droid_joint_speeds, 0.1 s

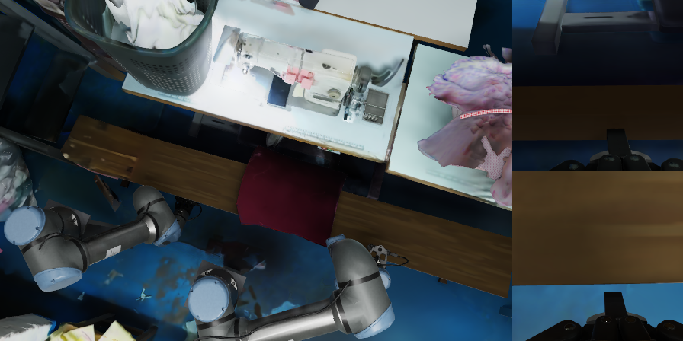R joints -141 -166 -97 4 100 -56, 309 -825 414, 25 -5 -97, 6 -100 6, 0. L joints -127 -229 -52 59 124 -28, 354 38 153, 82 7 -56, 9 -100 0, 0. Camera 170 -370 2155, 19 7 -98, 36 -93 0

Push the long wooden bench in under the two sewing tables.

[-0.01, 0.00, -0.01, 0.01, 0.01, -0.02, 1.00, 0.02, -0.03, 0.08, -0.03, -0.01, 0.02, 1.00]
